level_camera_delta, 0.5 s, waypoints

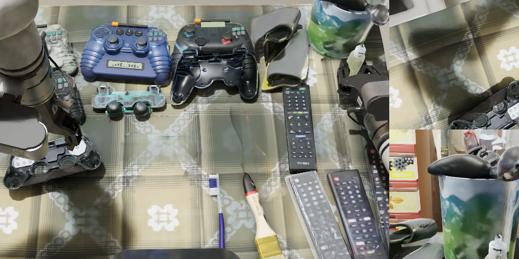R 315 839 537, -10 37 93, 99 1 10, 26. L -175 718 334, 0 100 1, -95 0 31, 44. Camera 873, 3 90 44, 100 -3 0

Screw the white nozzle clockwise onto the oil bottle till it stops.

R500509507501500500474 L500499501500500500501
